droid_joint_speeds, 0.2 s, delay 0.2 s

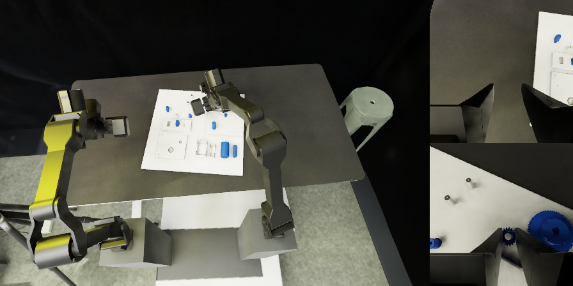R joints 19 122 88 -20 0 0, 507 -78 44, 55 19 -81, 33 -95 0, 12. L joints 6 73 65 -47 3 5, 330 277 182, 57 0 -82, 1 -100 0, 32. Camera -115 -49 865, 47 -3 -88, -8 -100 0

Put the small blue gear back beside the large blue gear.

[0.00, 0.02, -0.04, 0.06, 0.00, 0.00, 1.00, 0.00, 0.00, 0.00, 0.00, 0.00, 0.00, 0.63]
